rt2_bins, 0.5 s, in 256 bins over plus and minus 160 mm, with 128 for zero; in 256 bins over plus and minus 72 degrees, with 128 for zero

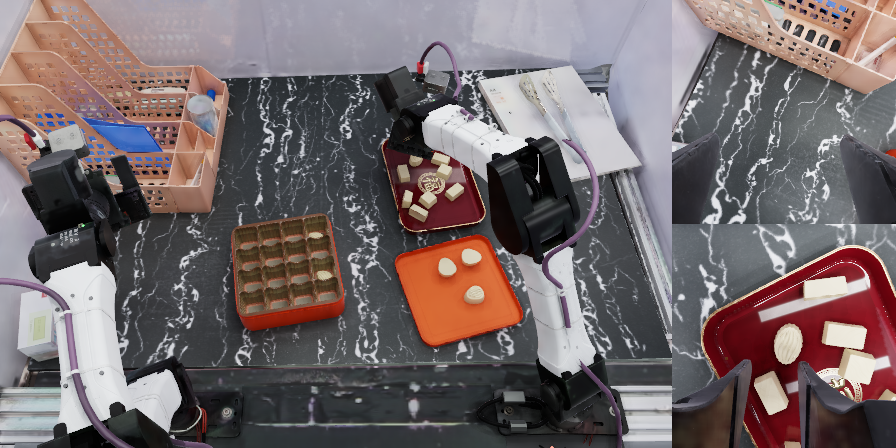R 511 -106 58, 64 -19 -74, -32 -95 -4, 36. L 265 412 213, 77 33 -55, 40 -92 0, 91. Camera -222 25 929, 53 2 -85, 0 -100 -3

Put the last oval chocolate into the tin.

0 130 126 128 128 128 127 155 128 128 128 128 128 128 0
